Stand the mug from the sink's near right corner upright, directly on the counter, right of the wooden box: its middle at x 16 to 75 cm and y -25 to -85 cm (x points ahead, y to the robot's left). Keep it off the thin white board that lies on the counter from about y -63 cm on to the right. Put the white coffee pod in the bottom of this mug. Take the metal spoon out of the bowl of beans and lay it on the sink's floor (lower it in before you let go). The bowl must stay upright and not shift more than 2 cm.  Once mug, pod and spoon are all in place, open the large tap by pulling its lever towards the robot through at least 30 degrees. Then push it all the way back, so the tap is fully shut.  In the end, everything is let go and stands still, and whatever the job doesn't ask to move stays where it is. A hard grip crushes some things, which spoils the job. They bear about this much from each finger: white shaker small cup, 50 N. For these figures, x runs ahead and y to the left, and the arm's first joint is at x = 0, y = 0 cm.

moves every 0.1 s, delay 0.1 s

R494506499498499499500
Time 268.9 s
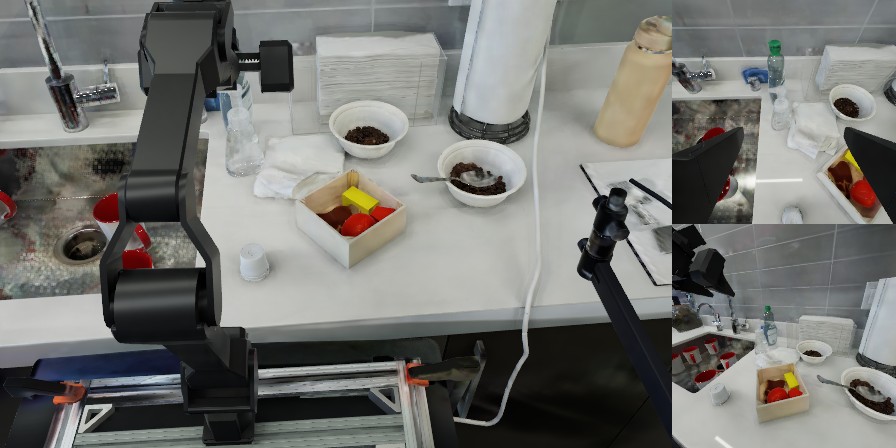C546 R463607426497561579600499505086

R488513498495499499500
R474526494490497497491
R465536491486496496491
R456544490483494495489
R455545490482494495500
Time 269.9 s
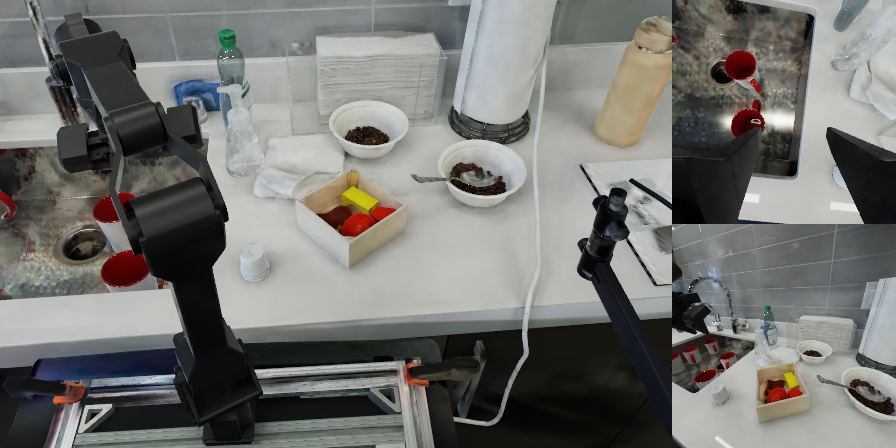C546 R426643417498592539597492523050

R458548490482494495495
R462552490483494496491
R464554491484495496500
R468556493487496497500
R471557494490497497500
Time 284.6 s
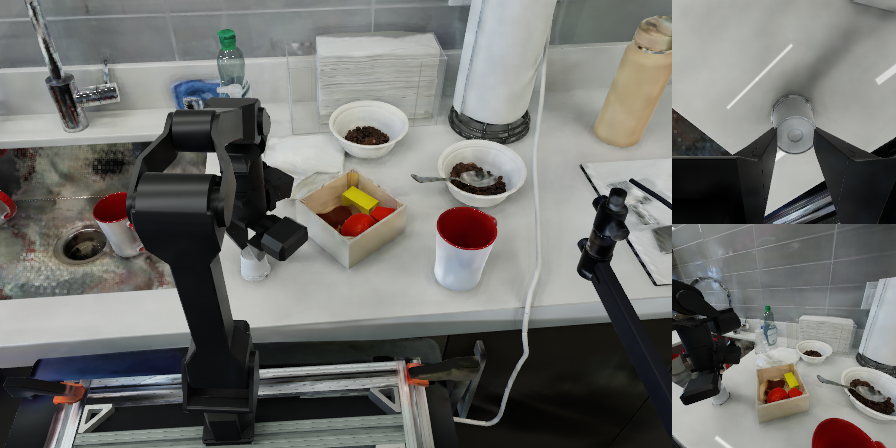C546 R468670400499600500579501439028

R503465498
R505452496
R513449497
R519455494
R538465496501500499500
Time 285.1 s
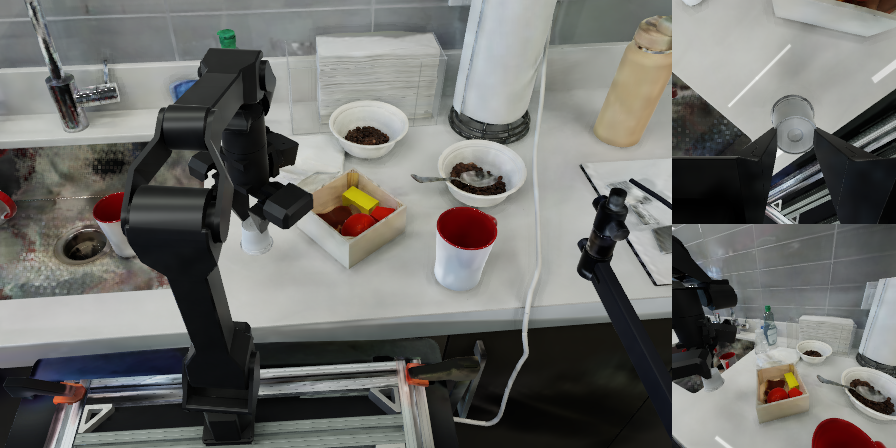C546 R473649398499600500579501438028

R552472497502501499500
R562481499503501498500
R563486499503501498500
R565491500502501498500
R565493499502501498500
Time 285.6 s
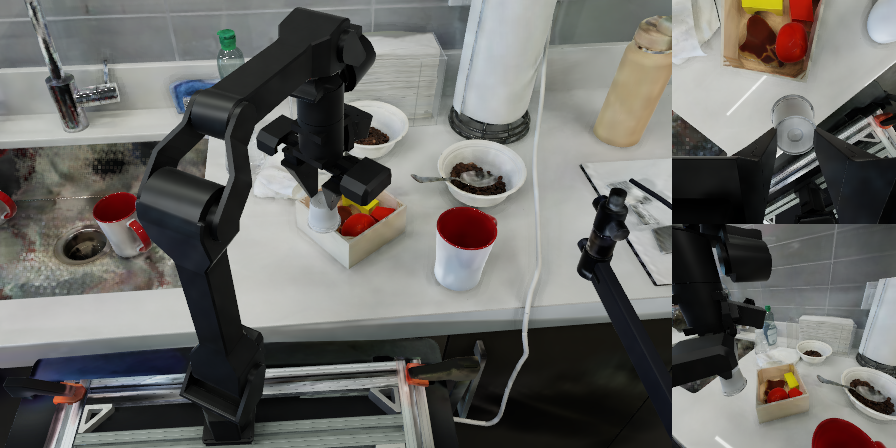C546 R503640397502600504577501436028

R565495500502500496500
R566497500502500496500
R566499500502500495500
R565500500502500496500
R556500500502500496500
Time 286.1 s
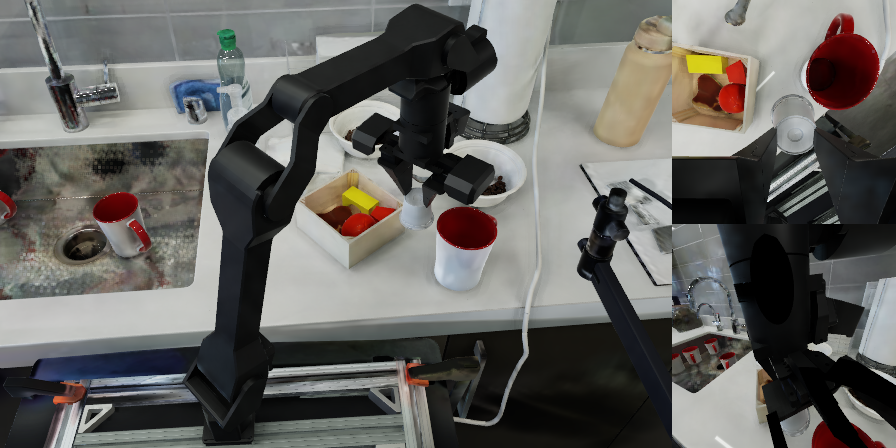C546 R533639397507599507577499436028

R548500500502499497500
R532500500
R521499500501500498500
R509500501
R503499501
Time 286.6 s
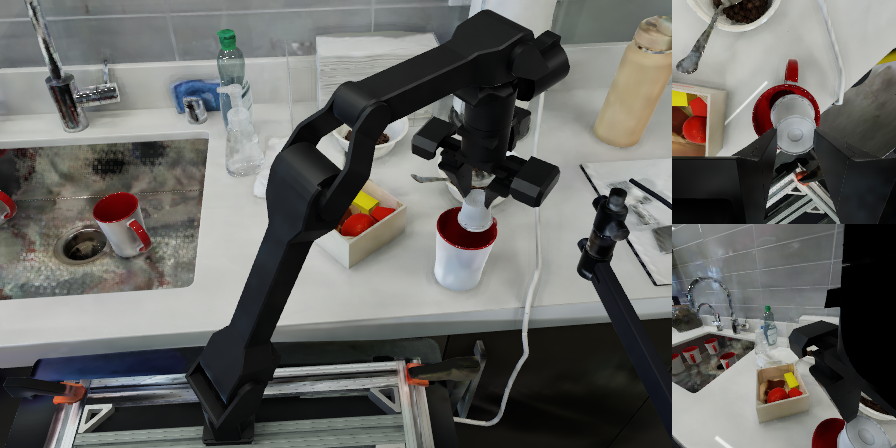C546 R551639397512599510577497436028

hold
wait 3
R496508500498500503500
R493517500496500506500
R494533500493500509500
R498544499492500511500
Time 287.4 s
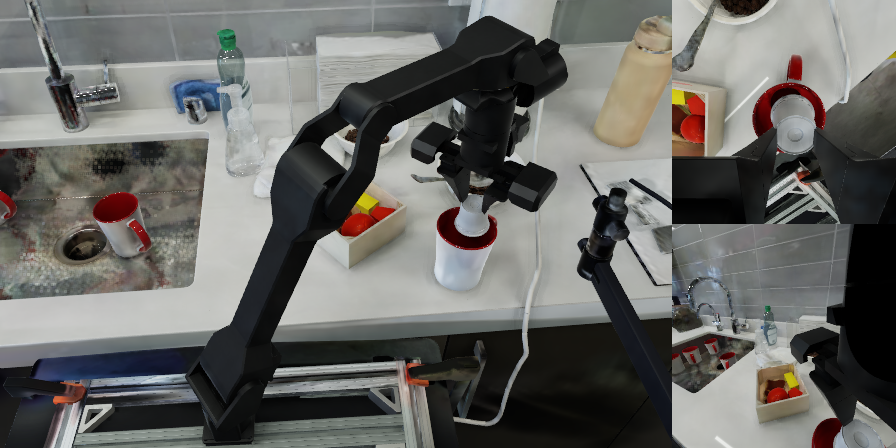C546 R550644397507600506577499437028

R499543499495500507500
R499537500
R500525500
R500517500
R500508501
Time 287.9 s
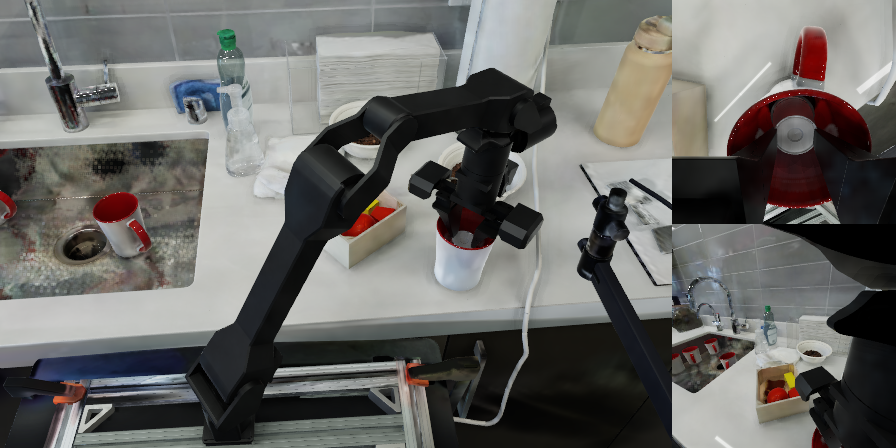C546 R549662397499600500577501437028

R500503500
hold
hold
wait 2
R500500500500500500516
R500500500500500500516
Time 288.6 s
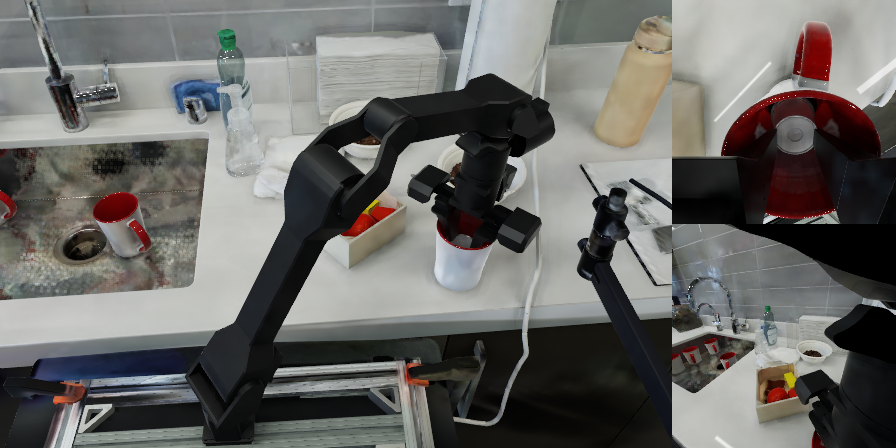C546 R549663397499600500577501437032

R499501500500500500509
hold
hold
hold
R500500499500500501495
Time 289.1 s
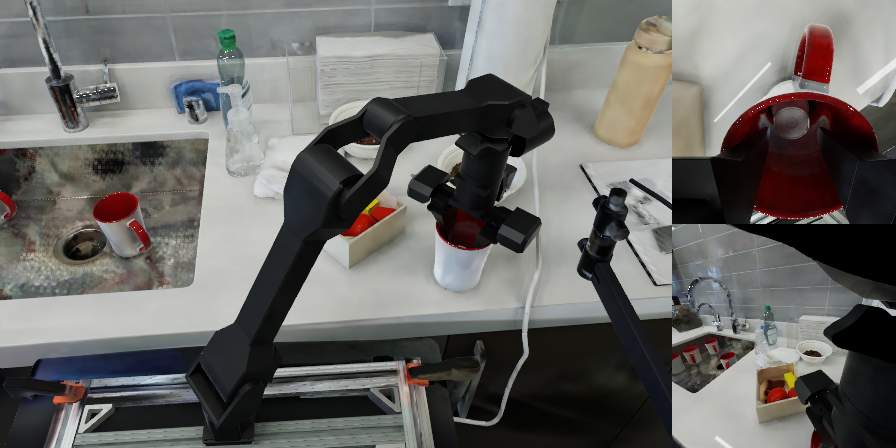C546 R549663397499600501577501437042

R500500500500500500495
R501500500500500500494
hold
R499499500500500500494
R500500500
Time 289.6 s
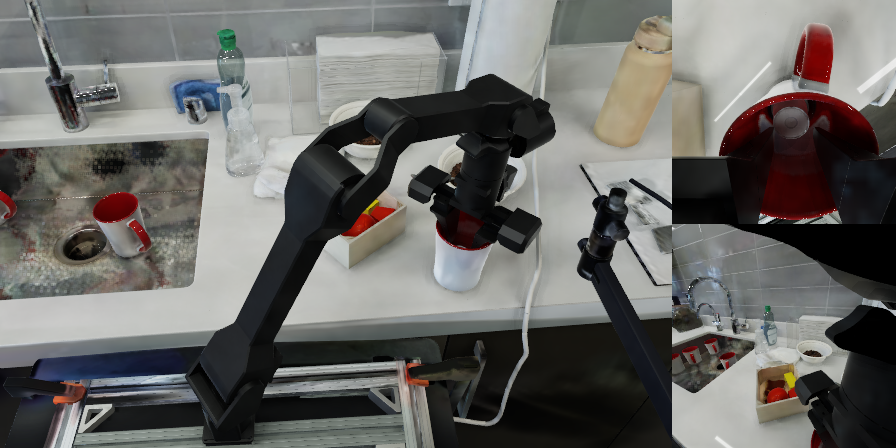C546 R549663396499600500577501436033

R500500500
R500499501
hold
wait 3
R500491500
R500481501
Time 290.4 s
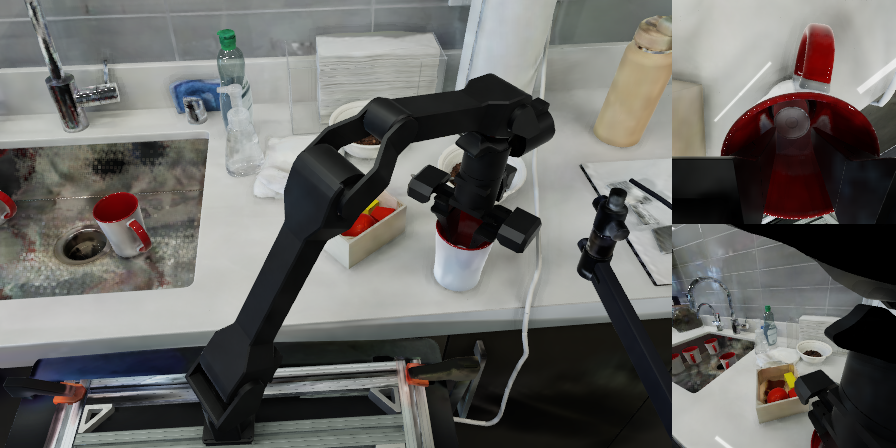C546 R549662397499600501577501437030

R500466501502500498500
R500458500504500496500
R498466509505502494500
R496477517505505493500
R491495533505511494500
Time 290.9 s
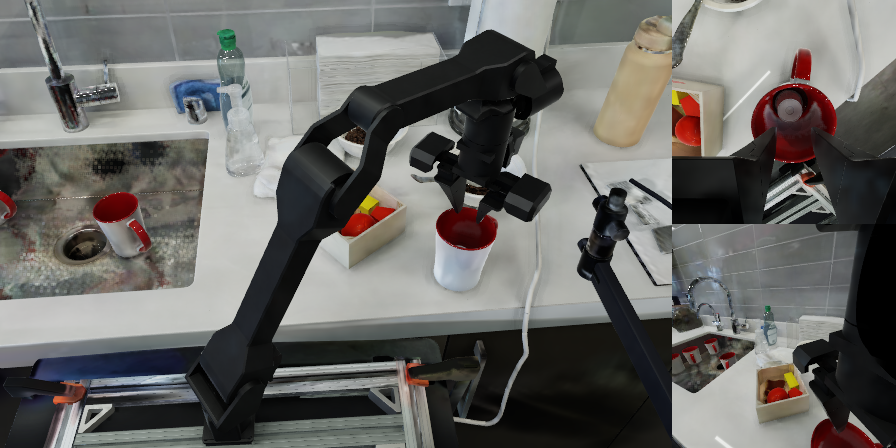C546 R549647399505600505576500435030

R489506546506515494500
R487513552506517495500
R486513553506516495500
R488512549506515495500
R489511546505515495500
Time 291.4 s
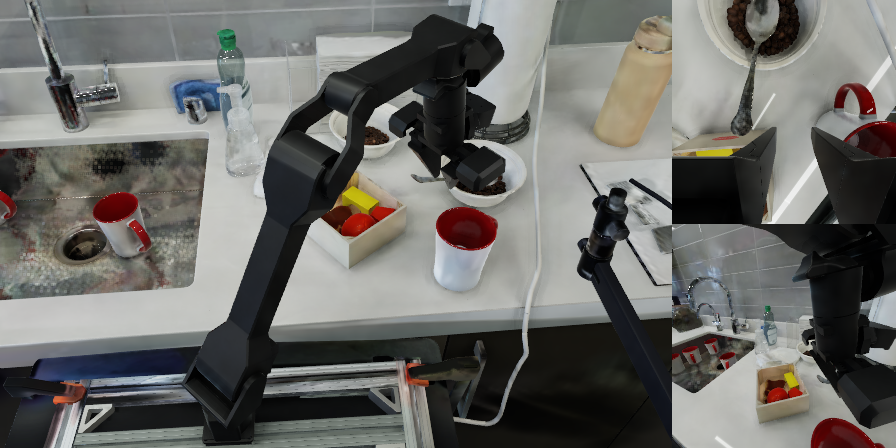C546 R542651424518598512556500417030

R492508533504511497500
R495504521503507498500
R498502508
R499501503
hold
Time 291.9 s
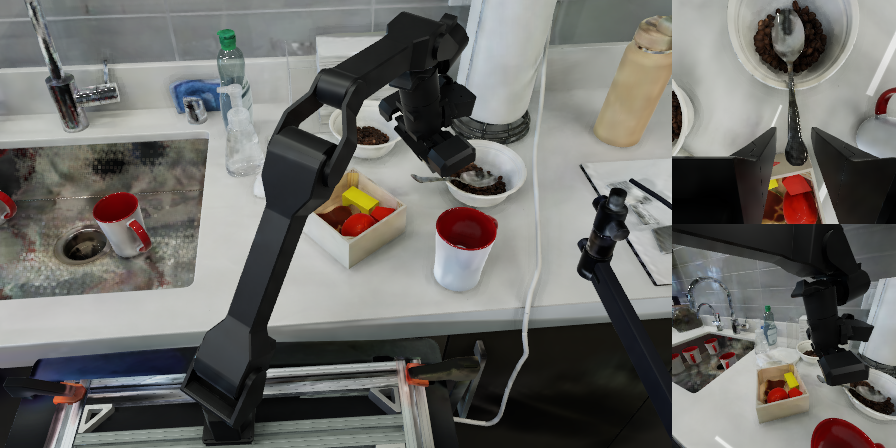C546 R540654434523596513545501411030

hold
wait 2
R503507501500498500500
R506515501499496500500
R507520502500496500500
R507522502500497500500
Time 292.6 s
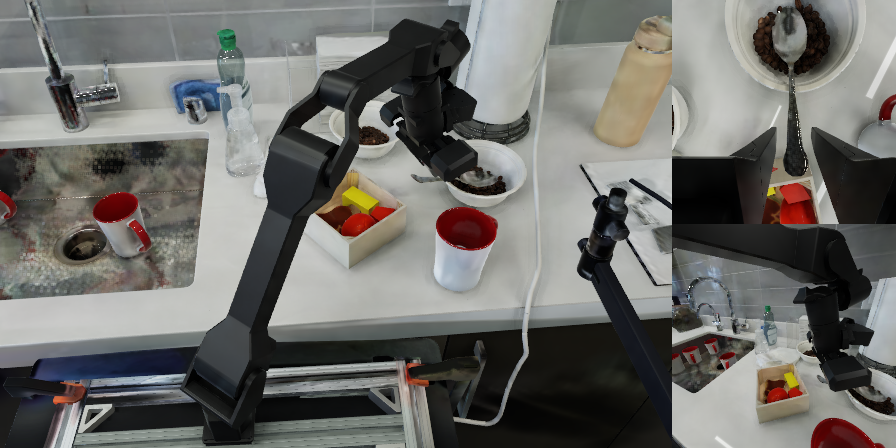C546 R541657434523596513548501412030

R506519502
R504515502
R502508501500500500494
R500503501500500500494
R500501500500500500488
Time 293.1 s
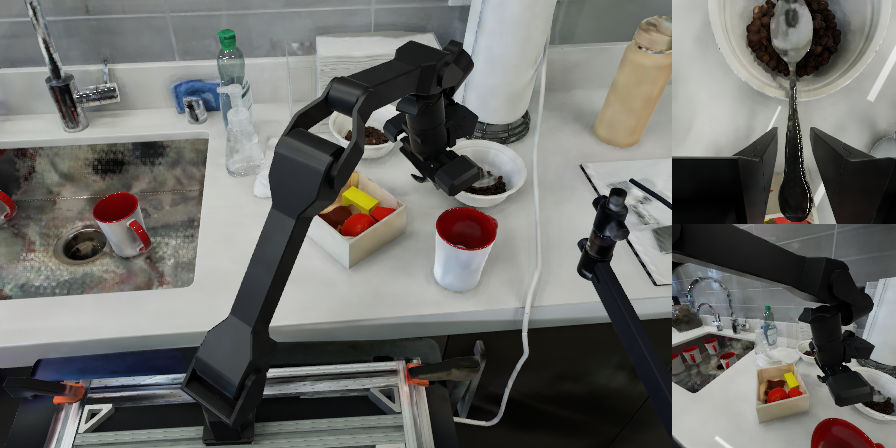C546 R543664434523596514550501413024

R500500501500500500488
R500501500500500500490
R500500500500500500493
R500501500500500500495
R501500500500500500494
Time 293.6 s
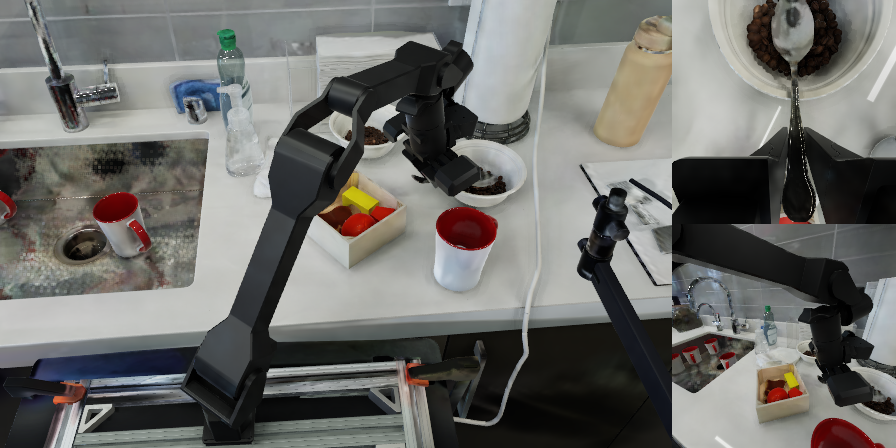C546 R543664435523596514550501414011

R500500500500500500495
R500500501500500500495
R500500499500500500504
hold
hold
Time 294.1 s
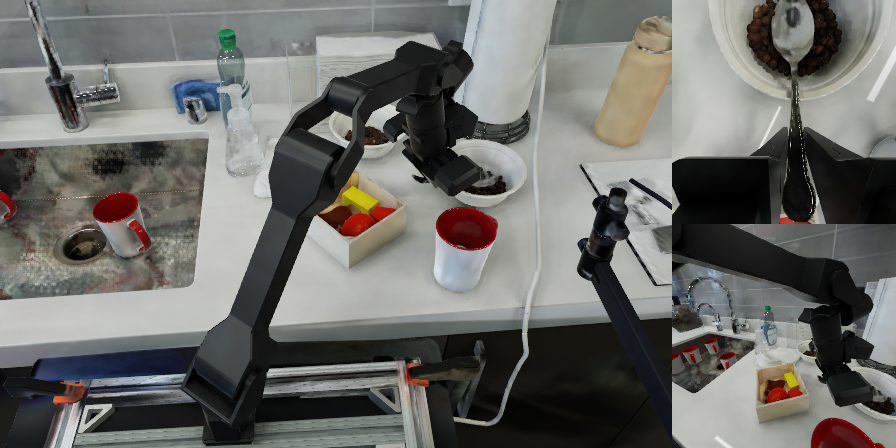C546 R543664435523596514550501414011

hold
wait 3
R498492500
R497484498501500498500
R493465496503500495500
R491450494505501492500
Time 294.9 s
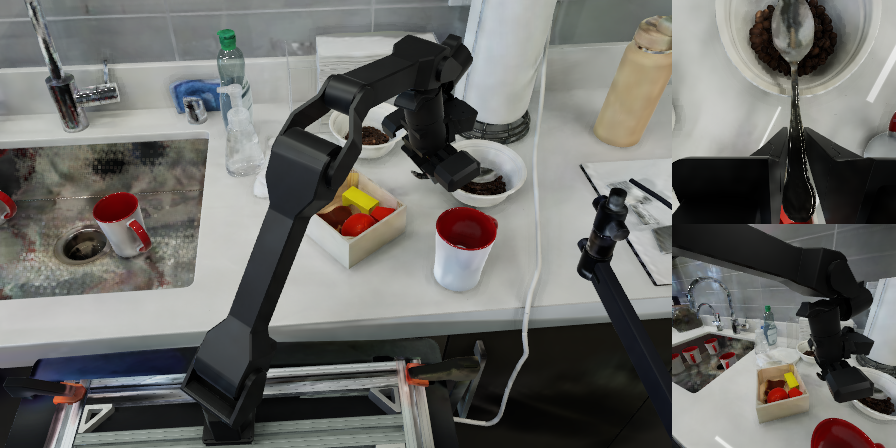C546 R542658434525595516551501414011

R481451491505497492500
R473459488505493493500
R458477484504483495500
R447489480504475496500
R441496478504471497500
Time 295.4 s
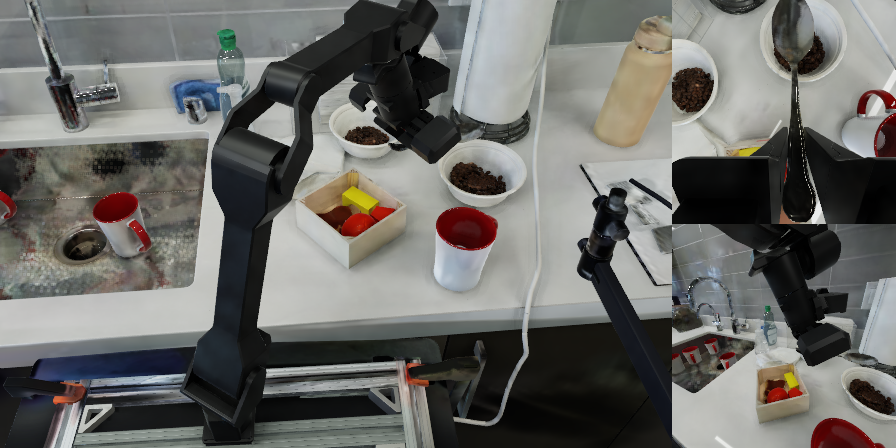C546 R529640428532591527563501422011

R440498478504471498500
R439501478504471497500
R438502479504471497500
R437504481504472497500
R436505483504472498500
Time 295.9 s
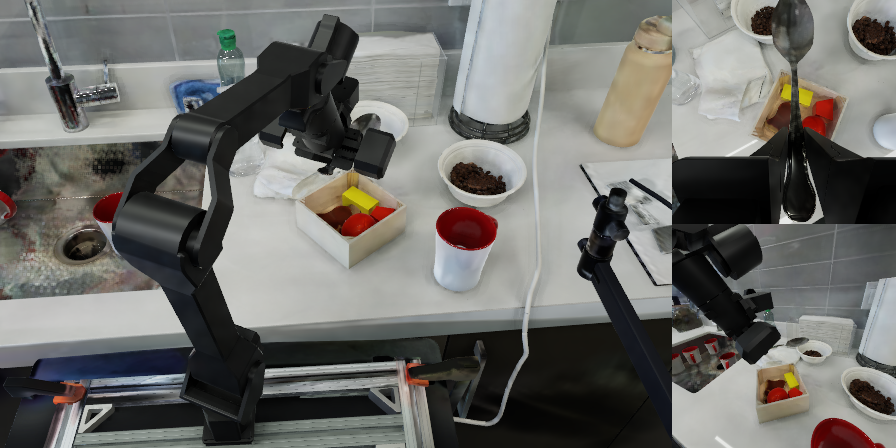C546 R498640418517587547593502463011

R436508485503475499500
R436509487502478500500
R436511489501480500500
R436512490501480500500
R437513491501481500500
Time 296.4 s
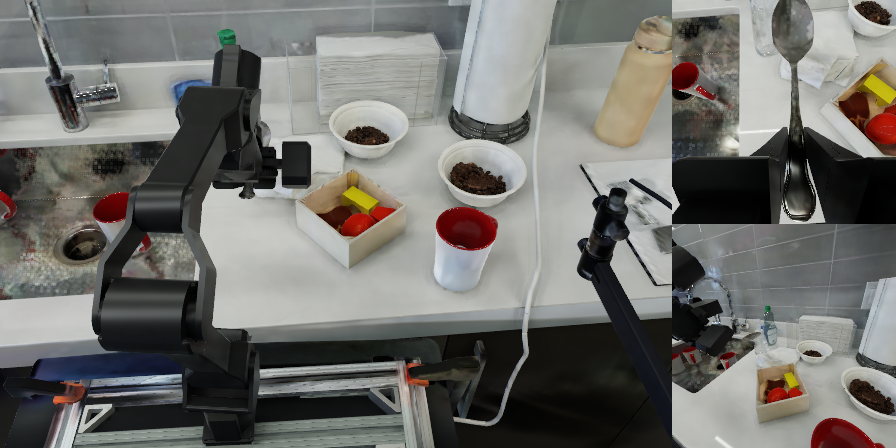C546 R465644411496584553600502504011

R437514493501481500500
R436516494501481500500
R437517495501482500500
R437520497501481500500
R437520499501481501500
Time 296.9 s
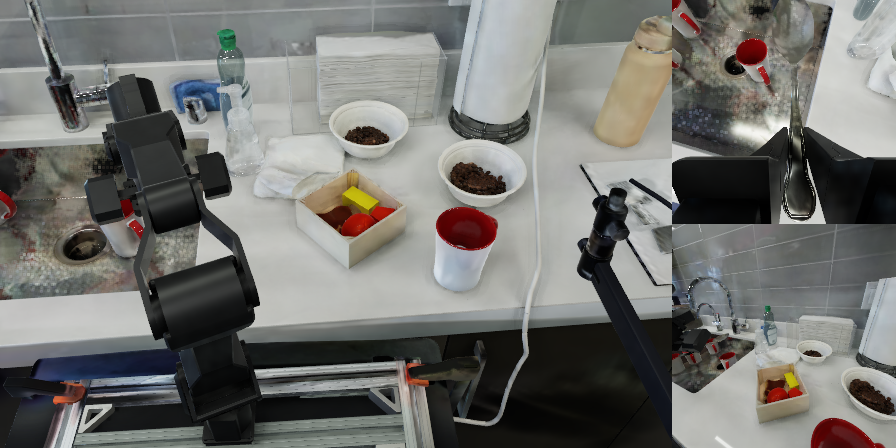C546 R433651408479583551593501537011

R439523502500484500500
R440524504499487499500
R442528506498491499500
R443530509498494499500
R444532512498495498500
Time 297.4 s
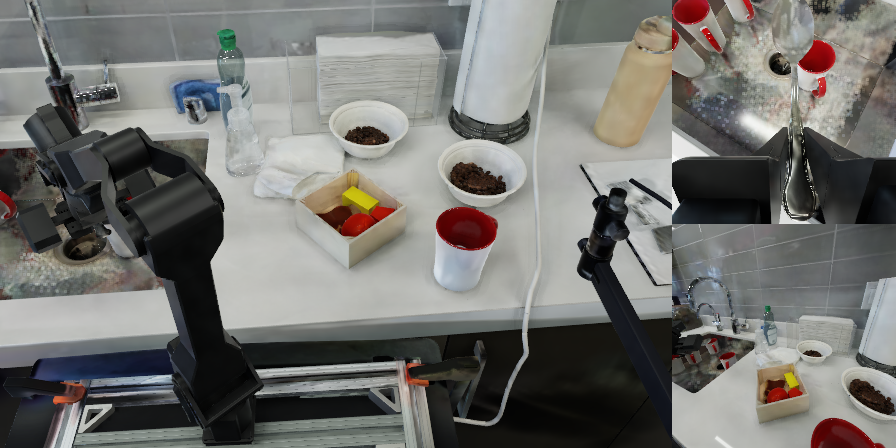C546 R403664410469585543581501558011

R445532513498495498500
R446534513497495498500
R448535515497495498500
R452538515497495498500
R456541515498495498500
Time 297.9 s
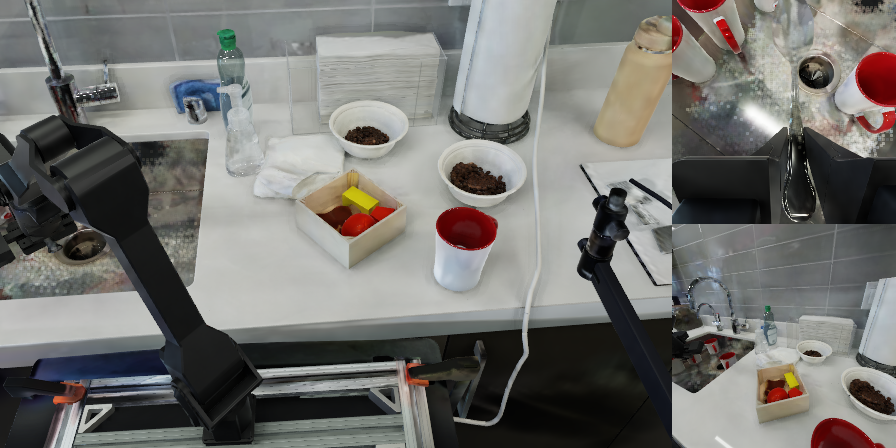C546 R375684417469588536576500566011

R466544514
R473544513
R483547511
R488546511
R493538508
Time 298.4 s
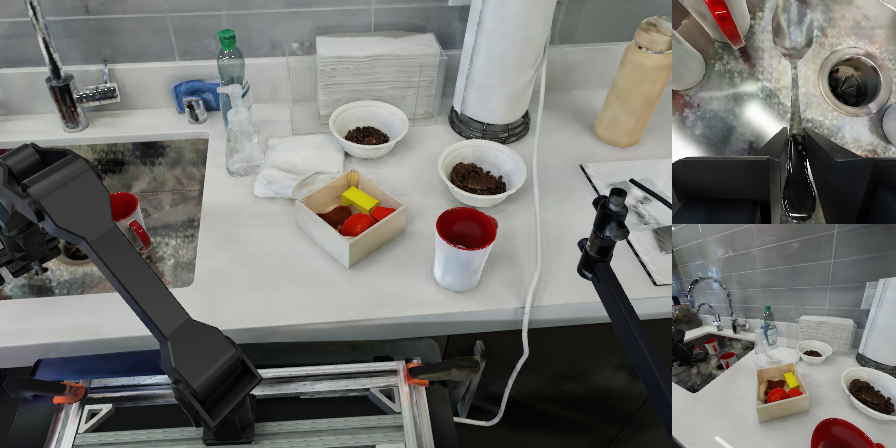C546 R363708423469589533574500568011

R495529506
R496520504
R498517502
R498515501
R499514501
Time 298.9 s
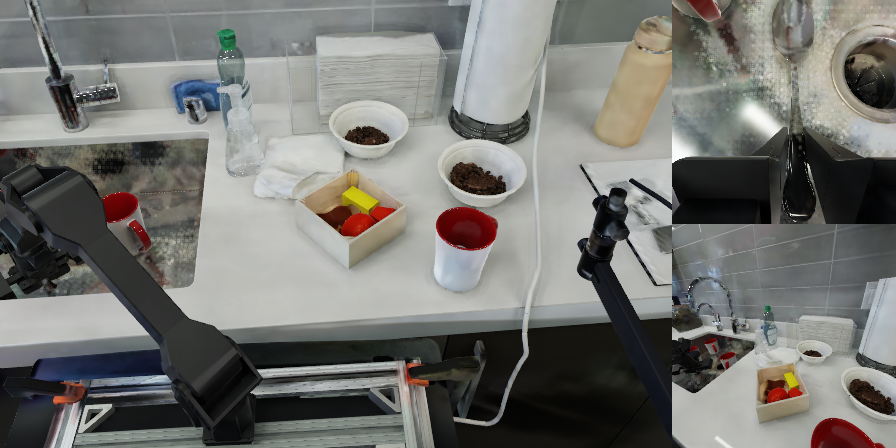C546 R361718425469589534574500567011

R500508501
R501504498
hold
hold
hold
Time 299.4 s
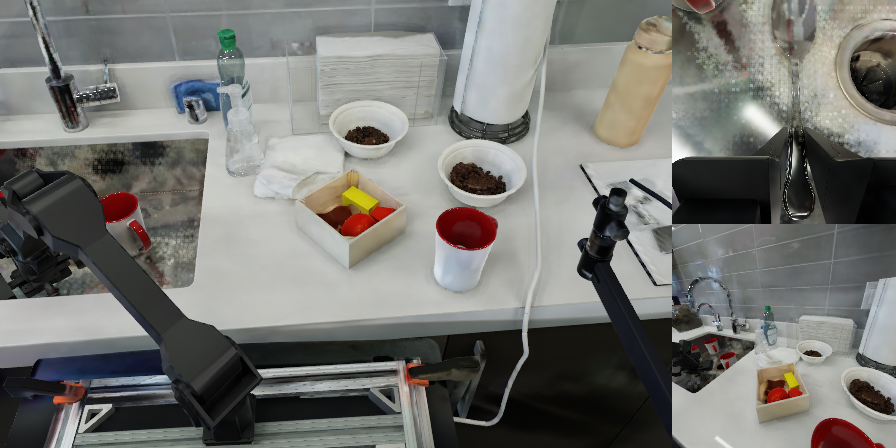C546 R361720425469589534574500567011

R501501500500500500517
R501501500500500500517
R500500500500500500511
hold
hold
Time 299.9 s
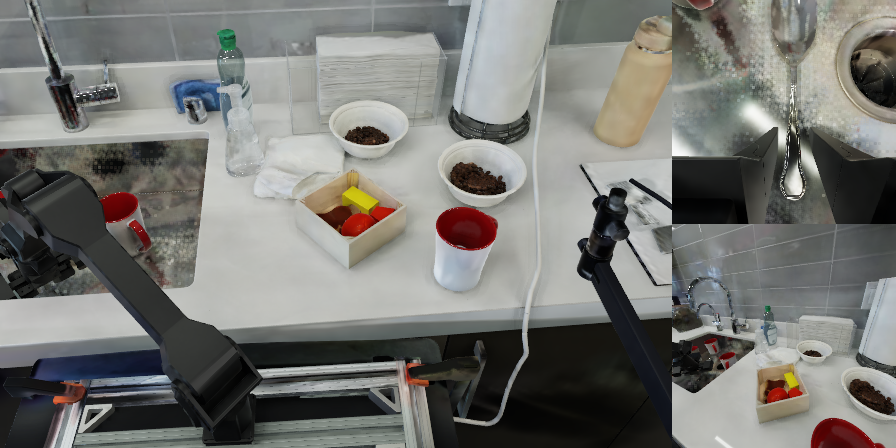C546 R361721425469589534574500567027

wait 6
R501491499
R503483498
R506465494
R508450491
R512441492
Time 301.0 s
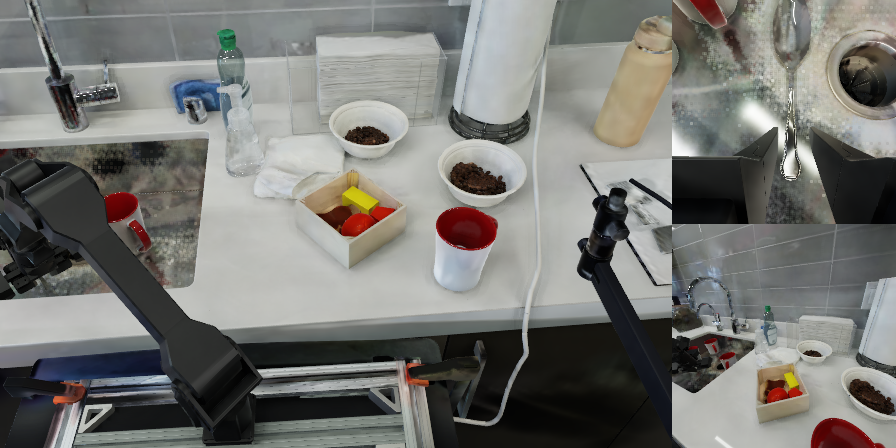C546 R363711423469589534574500568027

R517440494
R525441502506502505500
R531443509512503511500
R537451519516504513500
R540454525517505514500
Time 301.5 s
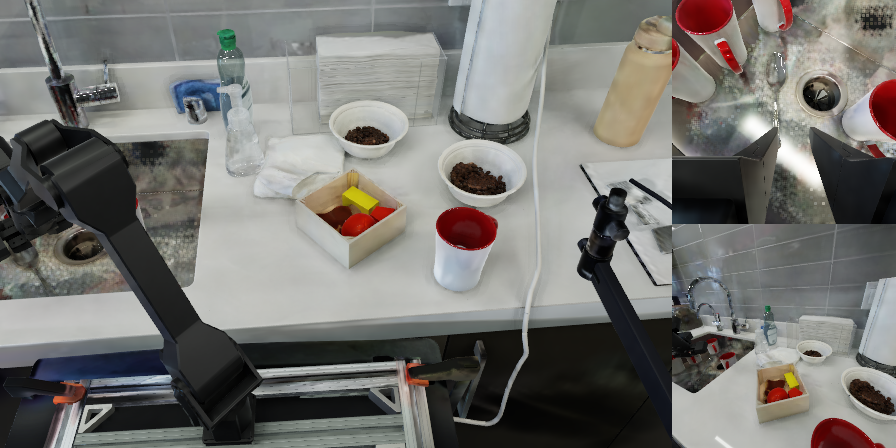C546 R373682425462581544576501565027

R538459534517505514500
R535461541517505514500
R528466550518507514500
R524471553518510514500
R519476557517510514500
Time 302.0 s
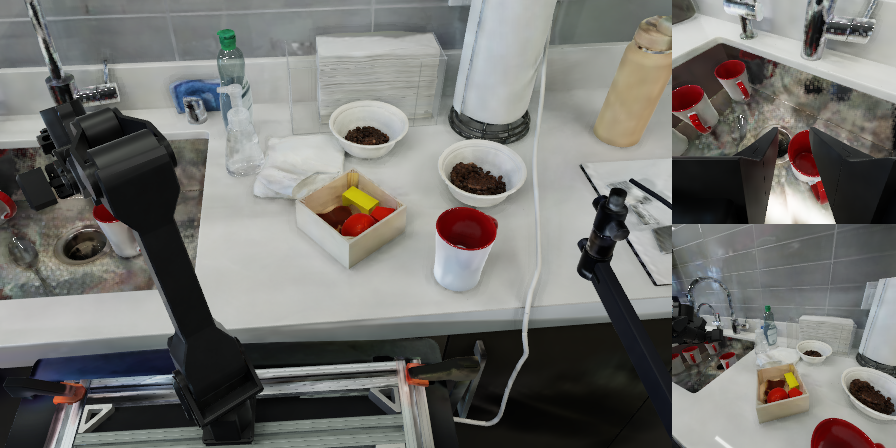C546 R390662445451553570582501557027

R517479560516509513500
R513481562516509513500
R511482562516509513500
R502488558514507513500
R494493555512505511500
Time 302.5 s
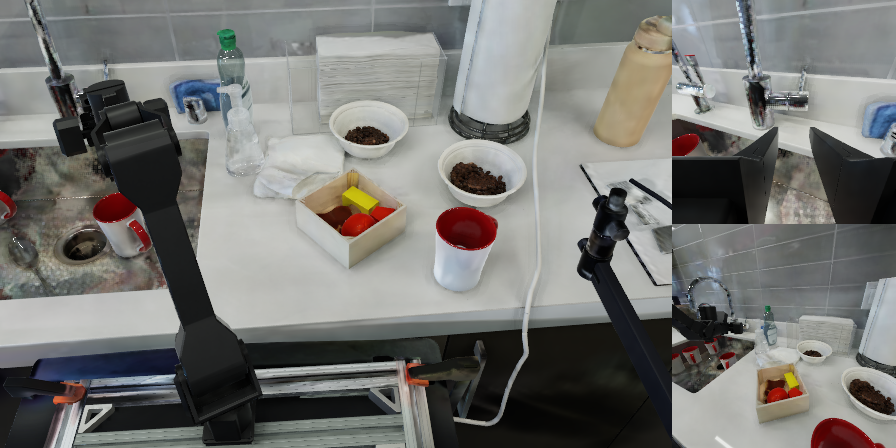C546 R397653476455519587589506544027

R487499547509503510500
R484502541507502508500
R488501529505501506500
R492501519503501504500
R497501509
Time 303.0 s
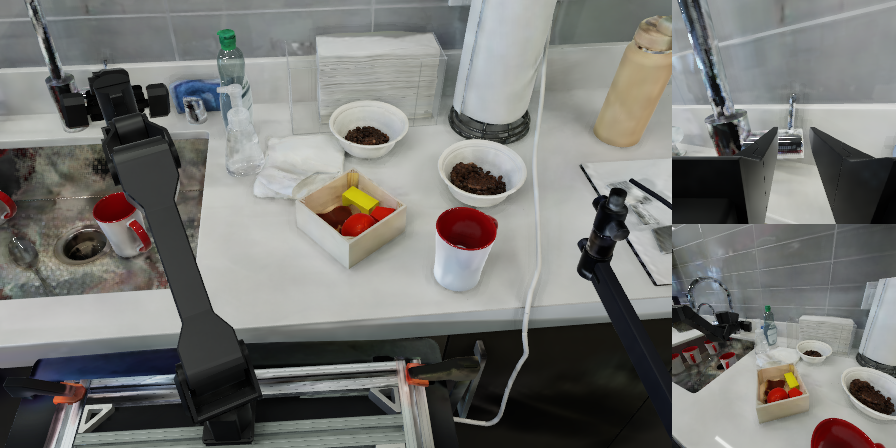C546 R391653497458501591590513541027

R498500502
hold
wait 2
R498500506
R495501513
R492500519499501501500
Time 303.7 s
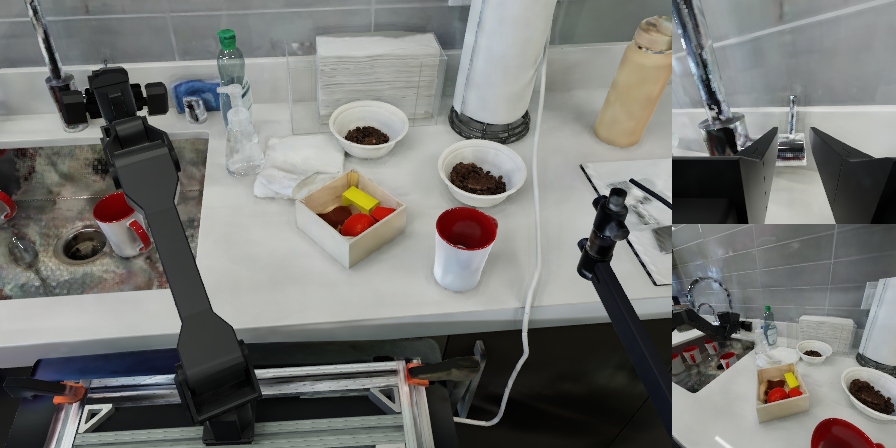C546 R390653499459500591590514541027

R489502522
R490501519
R493501516
R494501512
R495500510
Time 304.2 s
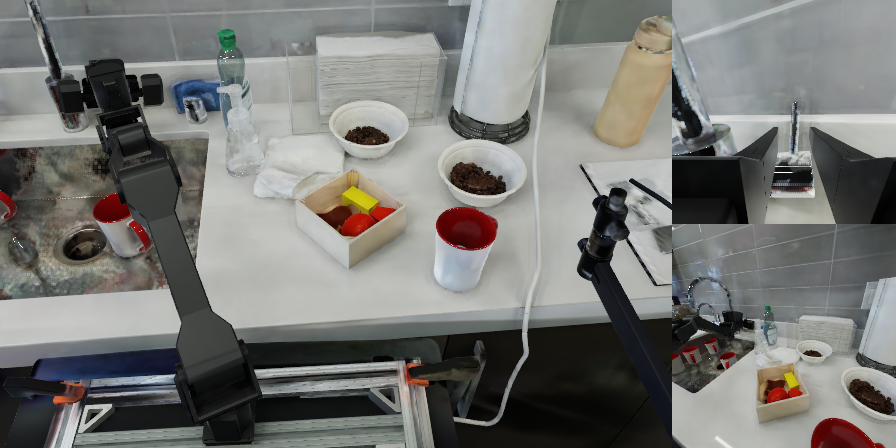C546 R386654508460501591590515540027

R498500506500501500495
R499501502500501500495
R501500501500501501495
R500500500500500500495
R500500500500500500495
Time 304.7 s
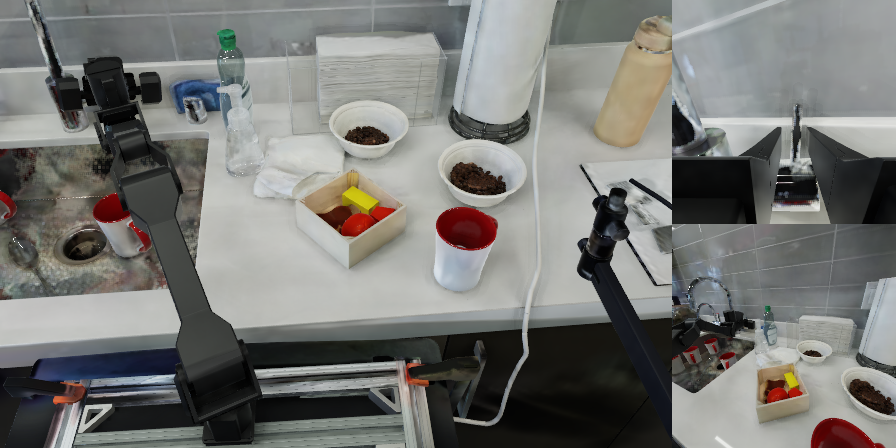C546 R385655510460501592591516539017

R500500500500500500495
R500500500500500500495
R498500499500499500495
R500498500500500500495
R500500500500500500495
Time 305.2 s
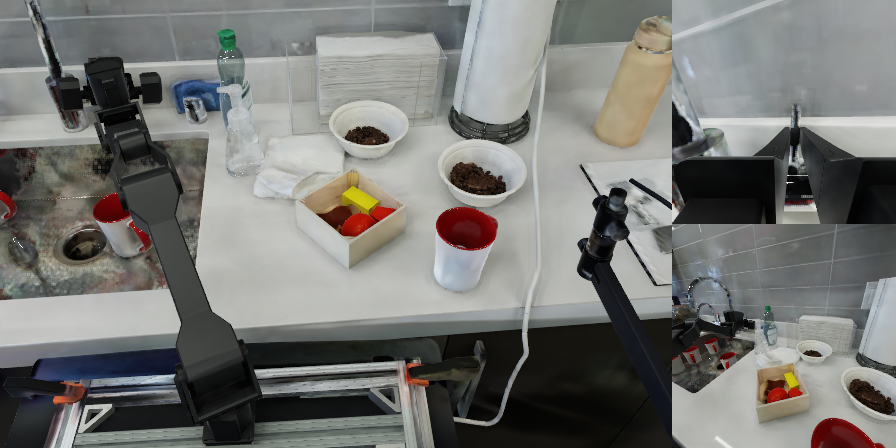C546 R385655510460501592591516539007

R500499500500500500495
R500499500500500500508
hold
hold
hold
R500500498
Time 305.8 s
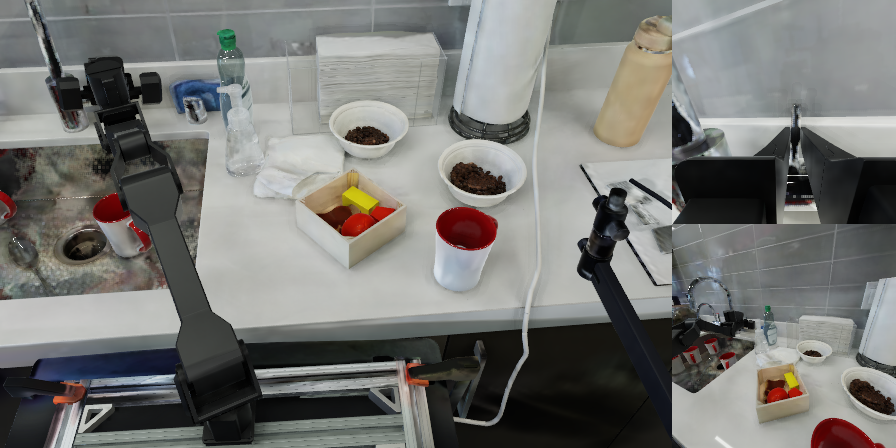C546 R385655510460501592591516539007

R502499496
R502500493501500498500
R502500490
R503502489501500498500
R503502489
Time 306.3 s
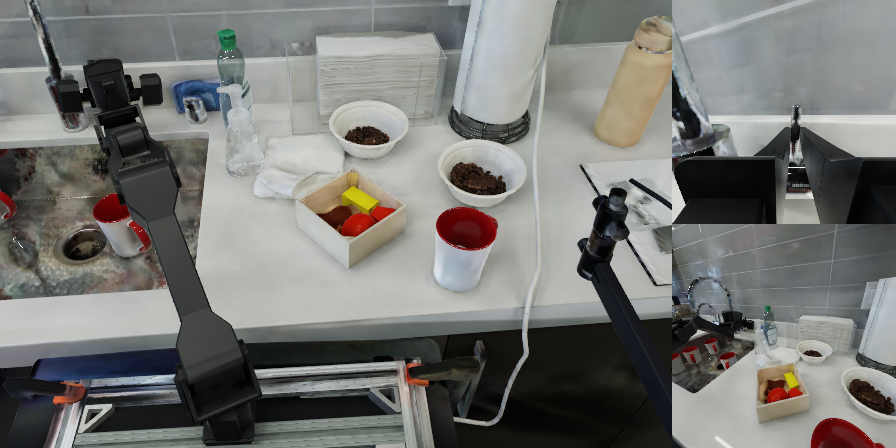C546 R386654506461501592591514539007

R502505489500500498500
R501505490500500498500
R500505493501500498500
R500504494
R499504496
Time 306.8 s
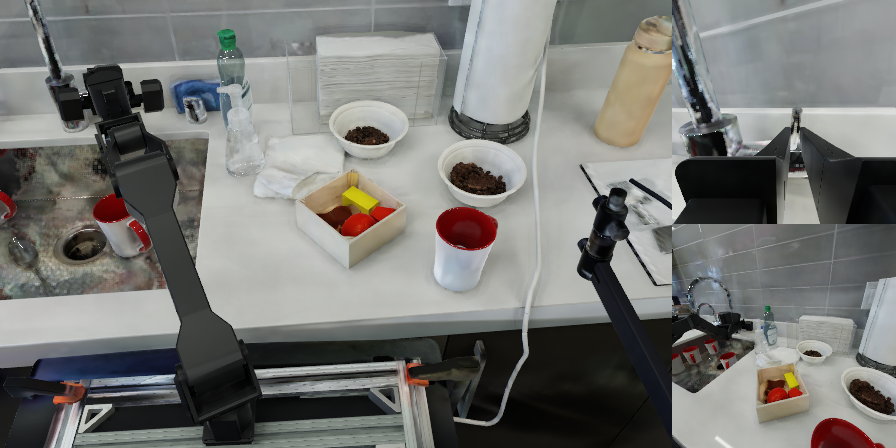C546 R387655503461500592592511539007

R499502498
R499501499
R499503499
R499502500
R499502500
R498501499
R499502500
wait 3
R498499501
R498498503
R498497506499499501500
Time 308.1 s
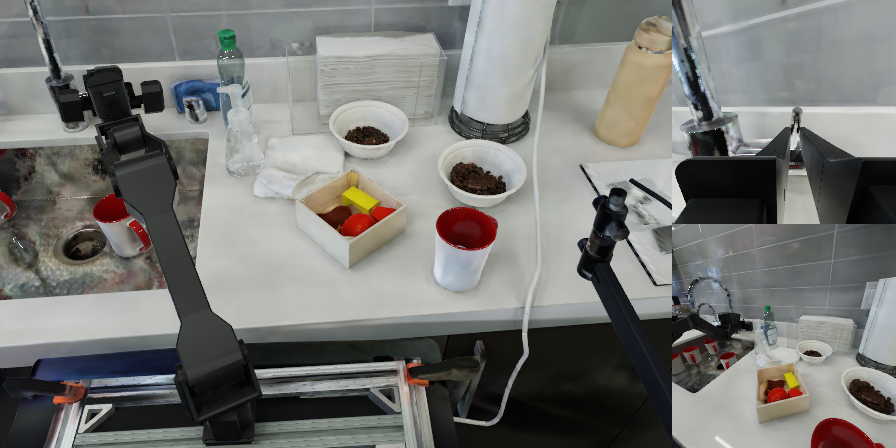C546 R387655503461500592592511538007

R498497508
R497496509499500502500
R498497510
R498497509499500502500
R497498508
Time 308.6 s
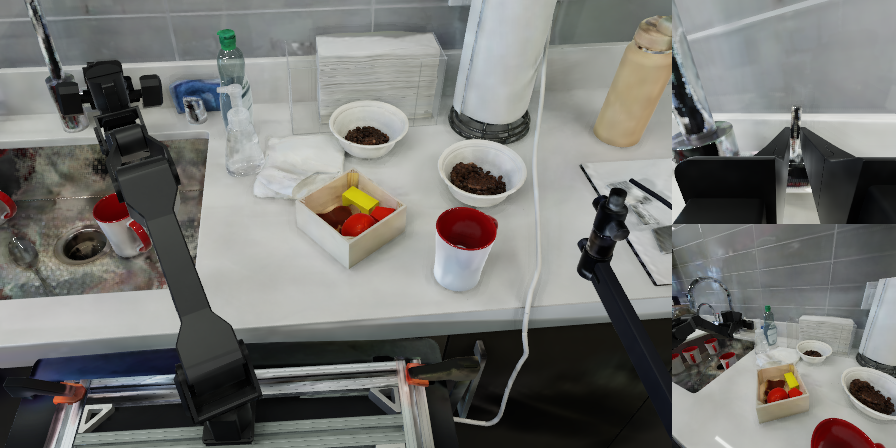C546 R386654507461501592591513539007

R499499507
R500500506500500501500
R501499505
R501499504
R500500503
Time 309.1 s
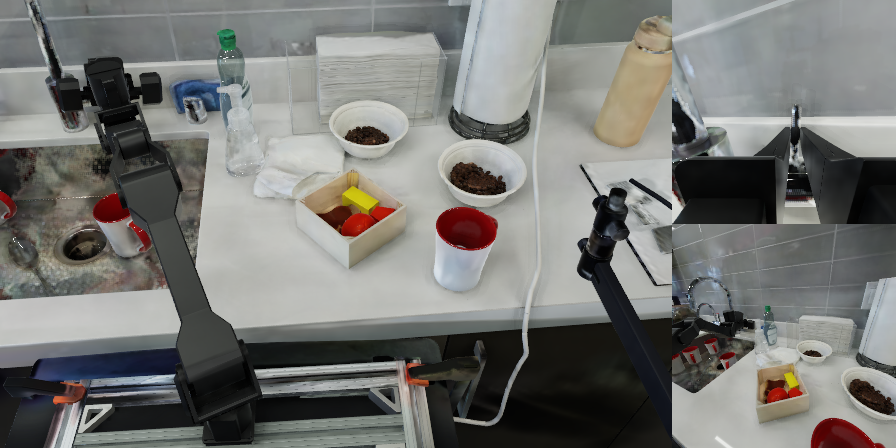C546 R385654509460501592591515539007

R501499503
R500498502
R500499502
R502499502
R501499501
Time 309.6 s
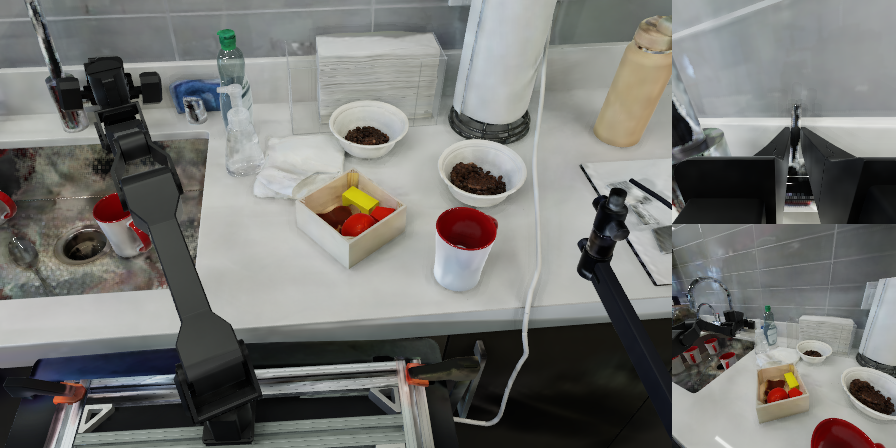C546 R385655510460501592591515539008

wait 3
R501499501
hold
R501498501
R501498501
R501498501
R501498501
R501498501
R501498501
R501498501
R501498501
R501498500500501501520
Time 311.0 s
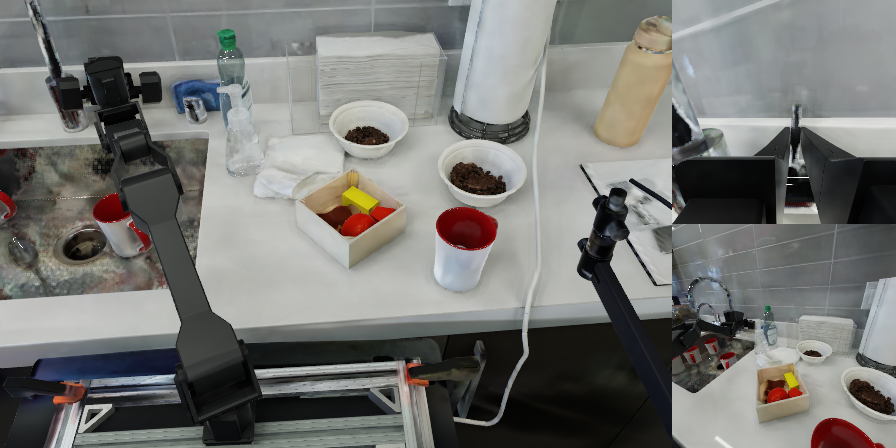C546 R385655510460501592591515539007

R501498500500500501520
R502499501500500500511
R502498501
R503498501
hold
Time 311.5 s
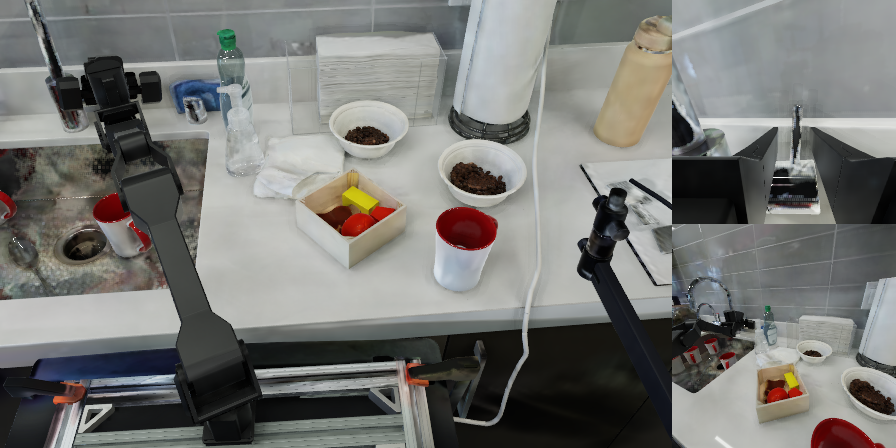C546 R385655510460501592591515539027

hold
R504501493
R507500485
R511500476
R514499470501499499500
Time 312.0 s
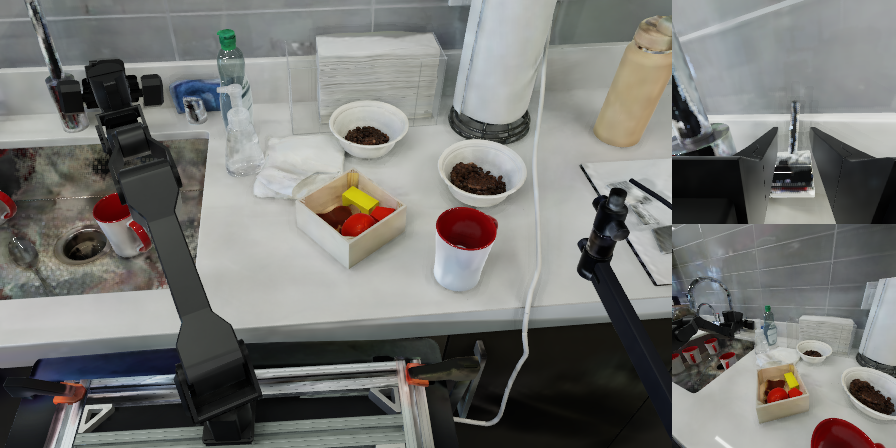C546 R387654506460501592591515539027

R512500475
R508499483
R505499492
R502500497
hold
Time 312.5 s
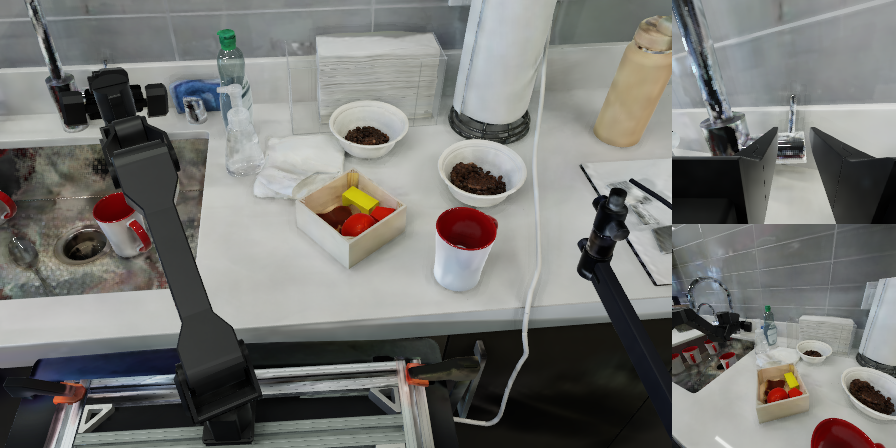C546 R391653497459501591590514540027

hold
hold
hold
hold
hold
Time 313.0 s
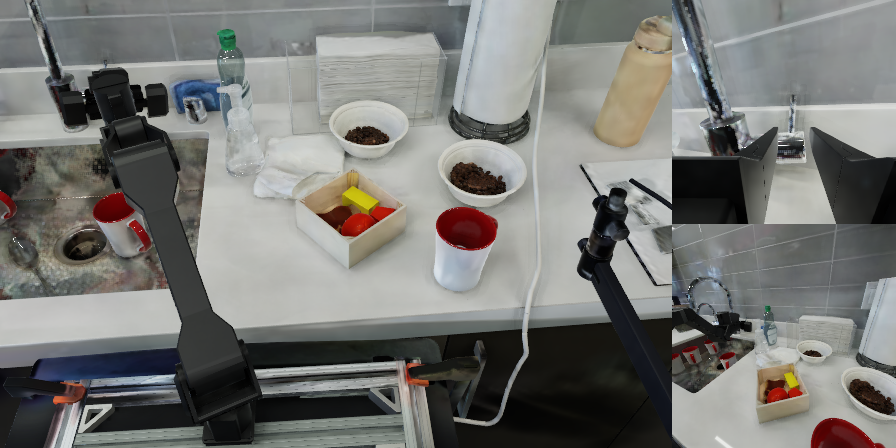C546 R391653497459501591590514540027

hold
hold
hold
hold
hold
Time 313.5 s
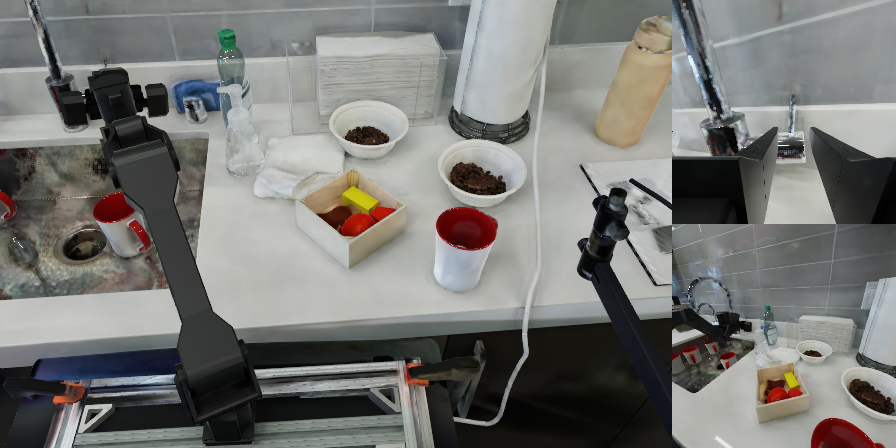C546 R391653497459501591590514540027

hold
hold
hold
